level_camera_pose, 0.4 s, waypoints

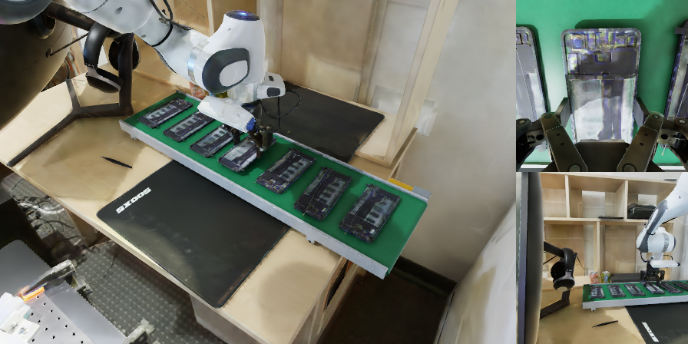R -32 580 734, 0 100 3, 78 2 -62, 76. Camera 646, -1 67 74, 100 1 0
R492645434500600503578502438076

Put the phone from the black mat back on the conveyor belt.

R492648434500600500579500438036
